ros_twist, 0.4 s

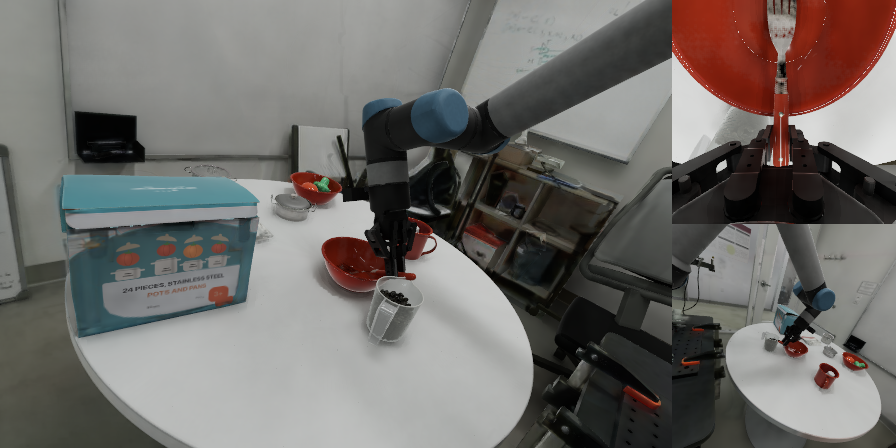R 521 -36 86, -49 4 -87, -7 -100 -1, 16. Camera 270 497 402, 56 -72 -42, -69 -68 25

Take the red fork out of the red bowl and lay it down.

twist: {linear: {x: 0.009, y: -0.067, z: 0.136}, angular: {x: -0.06, y: -0.81, z: 0.00}}
gripper: {position: 0.000}
